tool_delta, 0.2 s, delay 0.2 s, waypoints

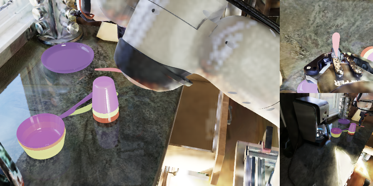R -27 623 910, 1 100 1, -22 1 -97, 16. Camera 883, 0 62 79, 100 0 0

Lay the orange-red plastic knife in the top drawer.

R562509492501497539484
